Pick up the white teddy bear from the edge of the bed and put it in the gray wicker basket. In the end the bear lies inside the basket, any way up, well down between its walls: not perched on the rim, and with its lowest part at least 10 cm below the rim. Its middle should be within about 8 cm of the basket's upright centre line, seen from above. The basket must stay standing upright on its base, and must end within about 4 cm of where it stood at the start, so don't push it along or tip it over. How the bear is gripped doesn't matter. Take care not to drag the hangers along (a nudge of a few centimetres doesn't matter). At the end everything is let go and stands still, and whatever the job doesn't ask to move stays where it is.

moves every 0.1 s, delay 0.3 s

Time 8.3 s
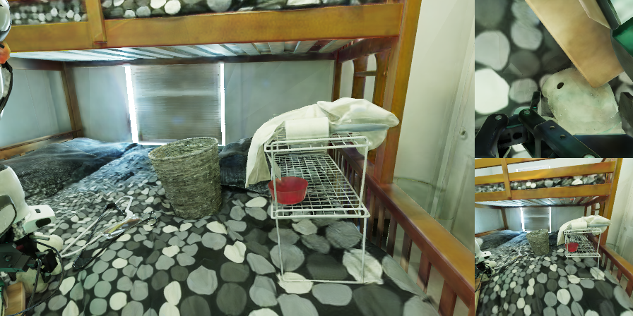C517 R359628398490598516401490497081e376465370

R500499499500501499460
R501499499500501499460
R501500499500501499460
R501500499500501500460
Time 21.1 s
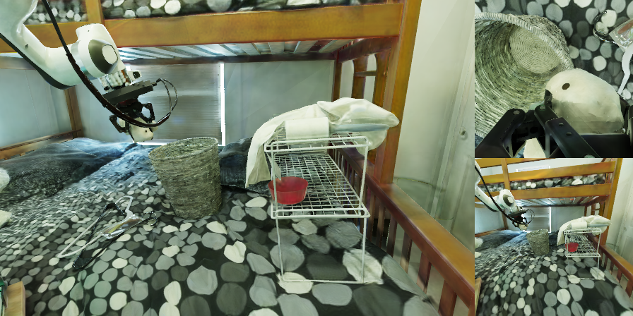C517 R427540476525594523413533463060e389450347

R504501512498495499490
R496506509498495500490
R495507507498496501490
R496506506499496501490
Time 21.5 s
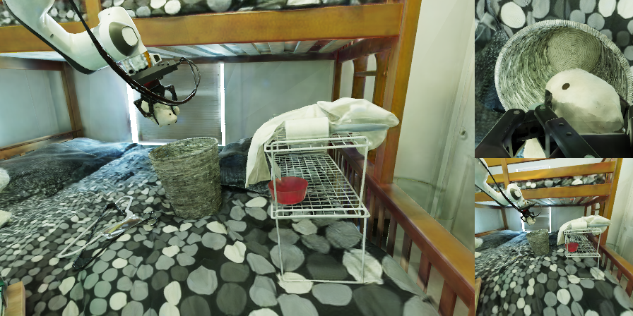C517 R440532480530593523416537460060e392451350

R497505505499497501490
R497505504
R498503503
R498502502
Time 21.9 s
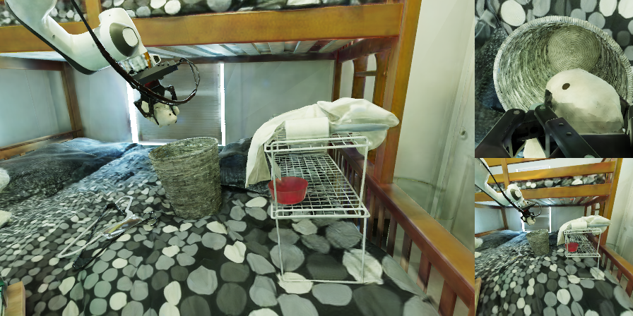C517 R439533481530593523417537458060e393452351

hold
hold
hold
hold
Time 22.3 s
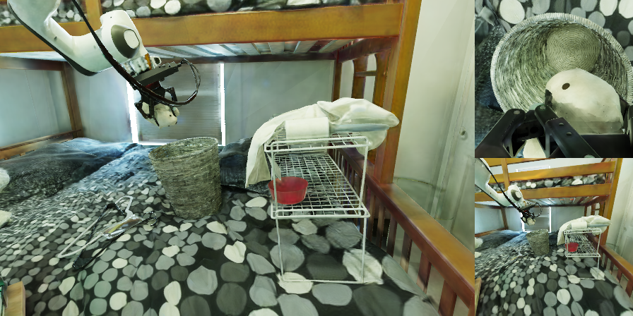C517 R439534482529593523418537457060e393452352

hold
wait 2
R512504506499499496490
R525509513498498492490
R537513520497497489490
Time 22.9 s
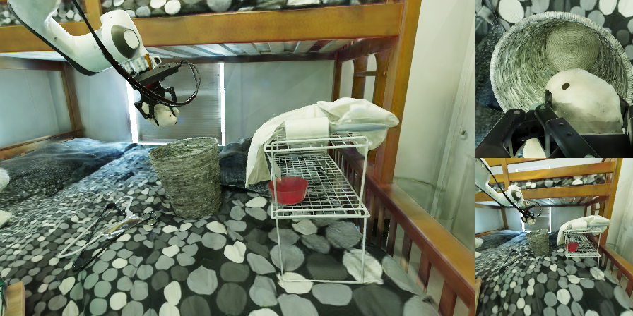C517 R439534482529593523417536457059e393453353

R535513519497497489490
R534522519495498489490
R532528519493498489490
R532534518491498488490
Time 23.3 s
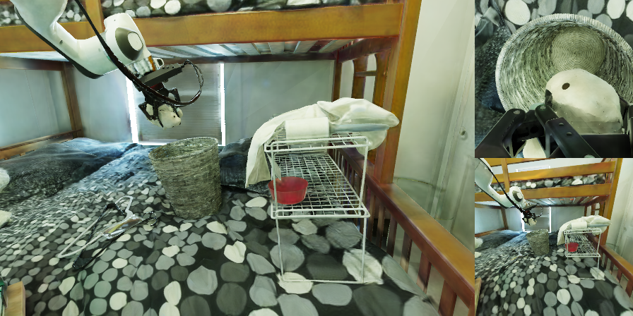C517 R444537485533592521420539455059e394455356

R525527515493498490490
R521531514492499491490
R517533511491499492490
R516538510489500492490
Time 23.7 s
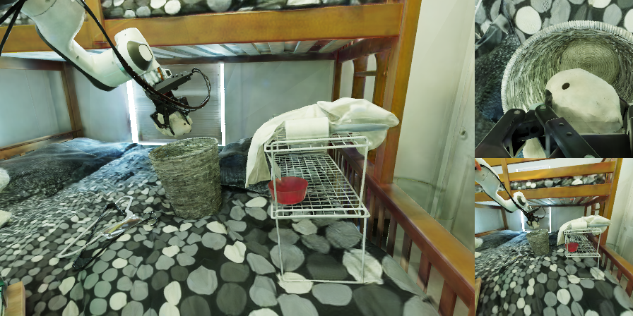C517 R452546488539591515424541450059e396461364

R513530510491500492490
R513533511490500493490
R513535511489500494490
R514539511487501495490
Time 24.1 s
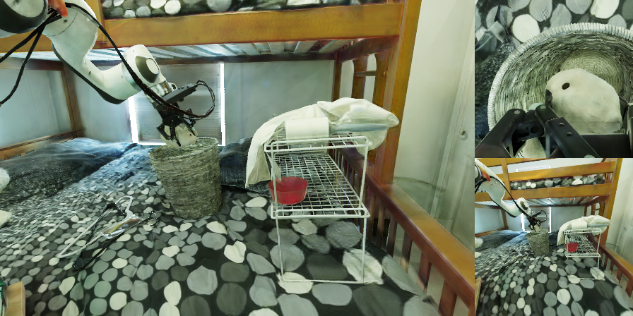C517 R455557490542591507425539447059e398468372

R512531511490500495490
R512534513491501496490
R511537513491501497490
R512541512490501497490
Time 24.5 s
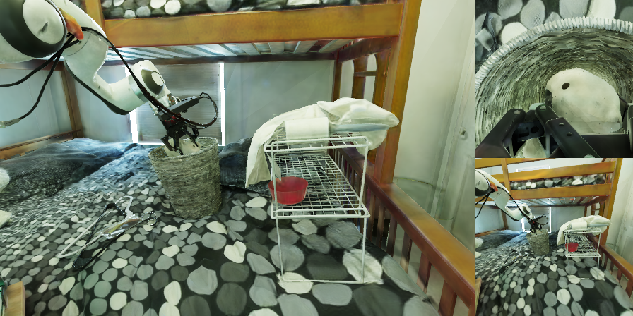C517 R457568490543590496425533443059e399478380

R510534512493501498490
R511537512494501497490
R511539511495501496490
R512541510495501496490
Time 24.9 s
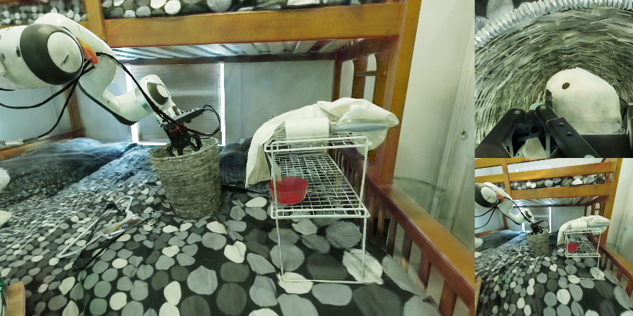C517 R459580491544589487424528441059e400490386

R510535510497500496490
R509532509498500495490
R508526508498499493490
R506521506498499492490
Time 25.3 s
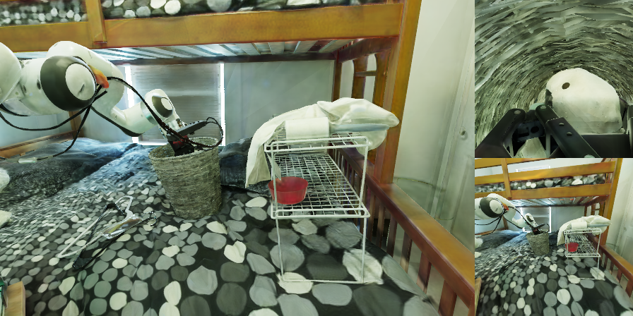C517 R461591492544588481424526441059e401503391

R505517505499499492490
R504513505499499491490
R504509505499500491490
R505506505500500491490
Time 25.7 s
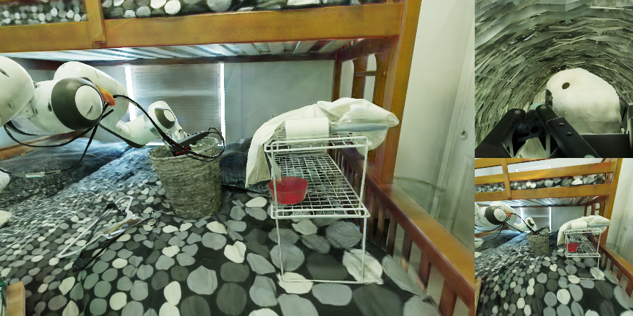C517 R462600492546586479424526440059e402512393

R505505505500500491490
R505505504500500491490
R505505504500500491490
R505503504500500491490
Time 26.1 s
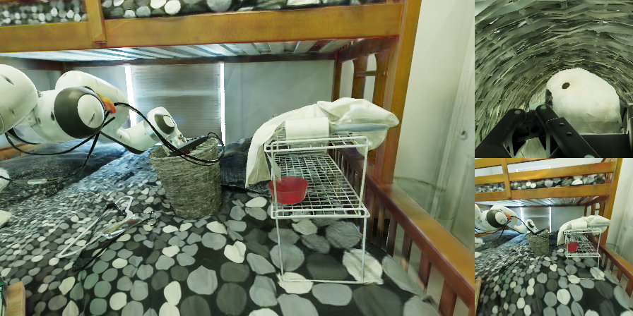C517 R462604492547585478425526439059e401516394

R505500504500500491490
R504497504500500492490
R504495503500500492490
R503495503500500493490
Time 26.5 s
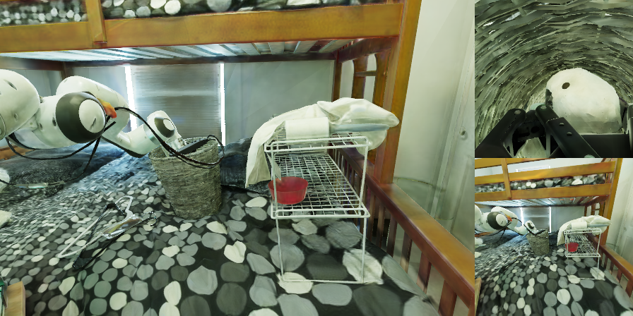C517 R463606493549585478426527439058e401519394

R503495503500500493490
R502496503500500494490
R501498502500500496490
hold
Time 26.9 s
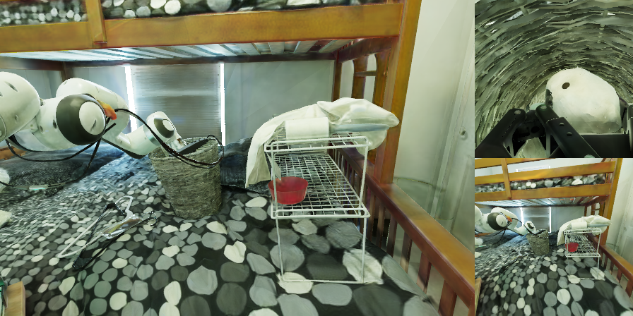C517 R463606493551583478427529439058e401520394

hold
R502500499
hold
hold
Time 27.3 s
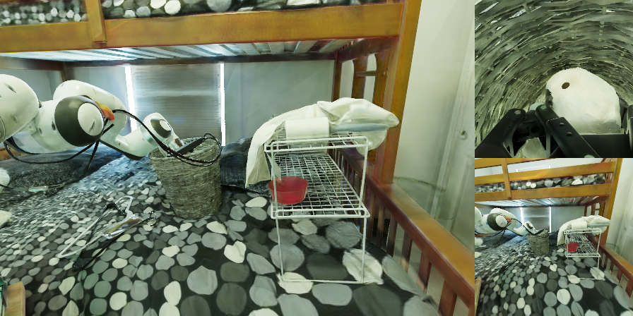C517 R463605494555581478428532439058e400521394

hold
hold
R500500500500500501524
R500500500500500501524
R500500500500500501524
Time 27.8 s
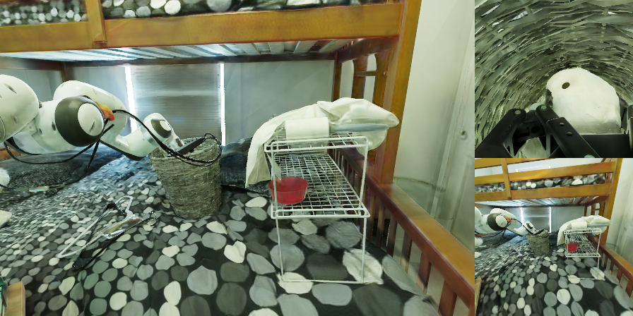C517 R464605494555581478428532439058e400521394

R499501500500500501517
R499501499500500501508
R498502499
R498502499
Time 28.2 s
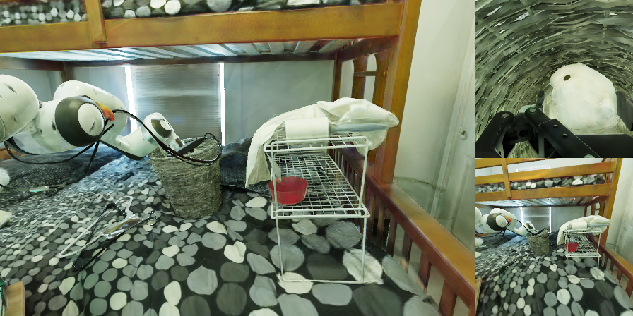C517 R464605494555581478428533439082e400521394

R498502499
R498502499
hold
hold
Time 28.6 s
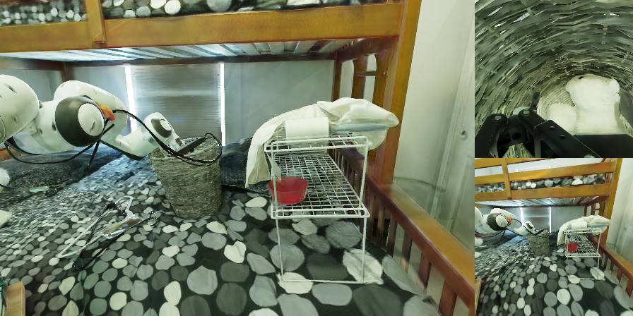C517 R464605494555581478428533439082e400521394

hold
hold
hold
hold
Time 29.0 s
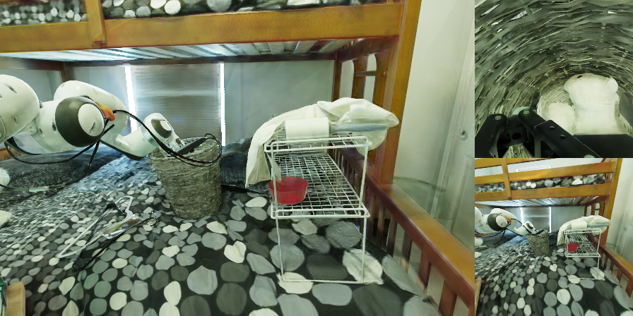C517 R464606493554581478428532439082e400521394

hold
R500498501
R500498501
hold
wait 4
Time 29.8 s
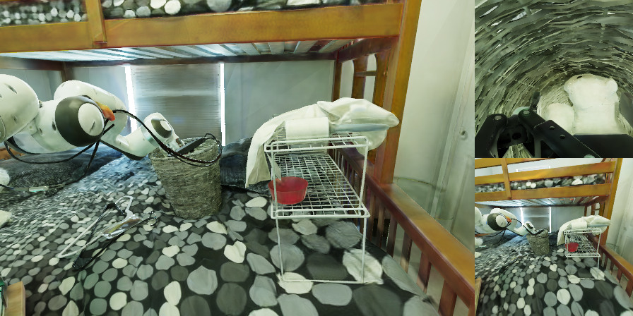C517 R464605493554581478427532439082e400521394

hold
R498486502501500504500
R497472503502500508500
R494450502505500509500
R492434499506500510500
R488425494508499508500
R483422490509498506500
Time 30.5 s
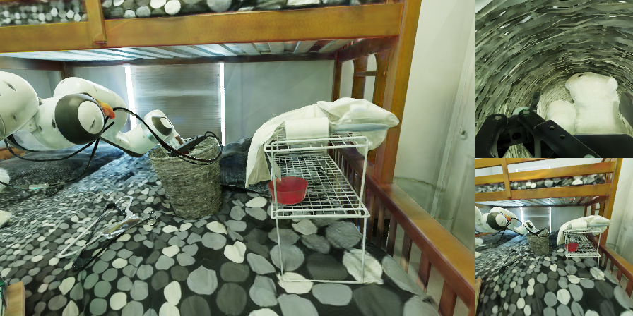C517 R464597495551584481426531440082e401512393

R481424485512497504500
R480427480514496502500
R480429476517497502500
R480429473518499502500
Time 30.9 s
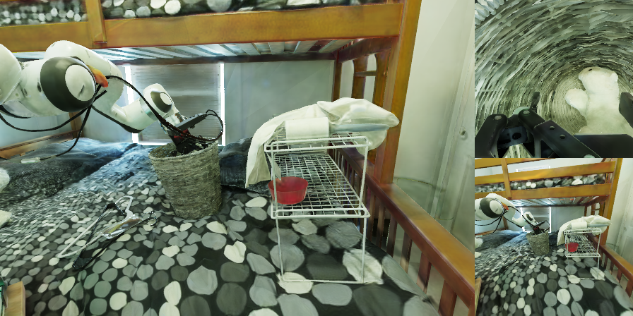C517 R461576497547588491426534441082e400495388

R479430472518501504500
R478429473517502505500
R484451478512502505500
R490474483507502504500
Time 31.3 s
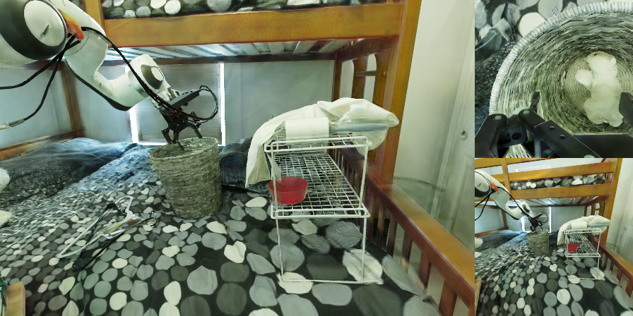C517 R456554495545589509428542445082e397472375

R497494490504502503500
R502505497502502502500
R505507501502503501500
R506504503502503501500
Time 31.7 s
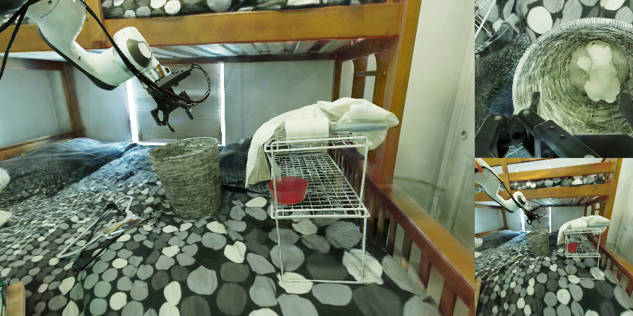C517 R451540489542589518427545449082e395460364

R507500504
R506499504
R504499504
R503499505
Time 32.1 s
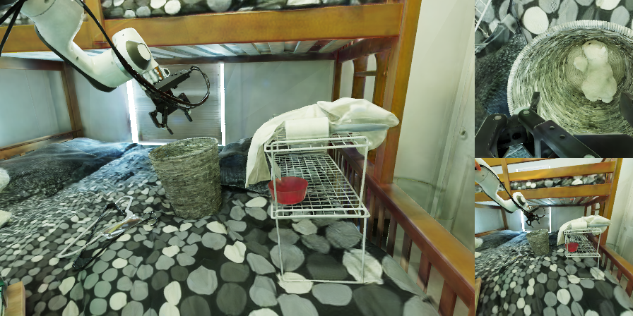C517 R451542489541589518425544451082e395459363

R502499505
R501499504
R501500503
hold
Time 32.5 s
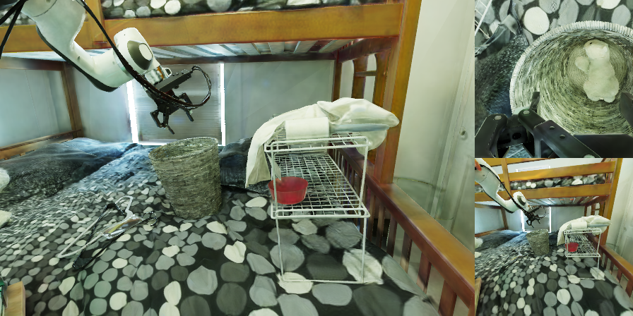C517 R452542489541589519425545452082e396460363

hold
hold
hold
R499499498
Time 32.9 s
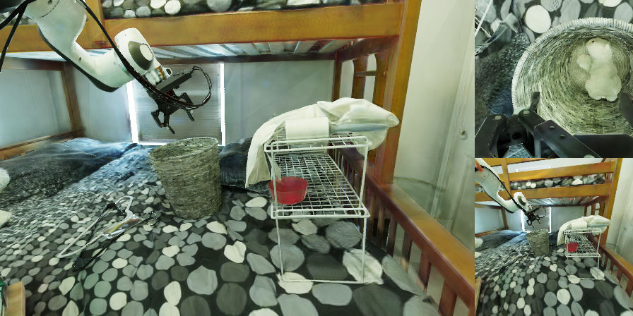C517 R452542490541589519425545452082e396460364

R499499498
R499499498
R499499498
R499499498
R499500498
R499500498
R500499498
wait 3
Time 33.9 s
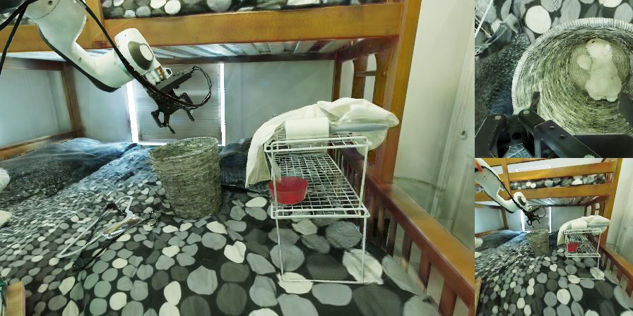C517 R452542490541589518425545452082e396460364

hold
hold
hold
hold
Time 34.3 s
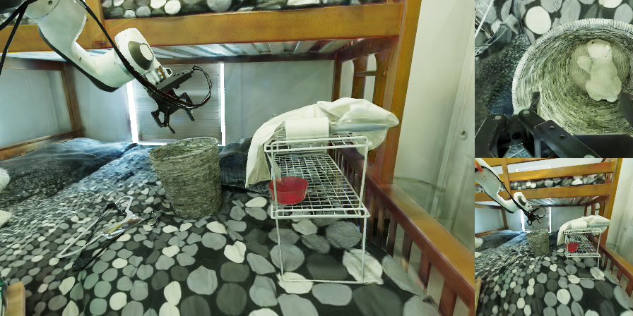C517 R452542490541589518425545452082e396460364

done
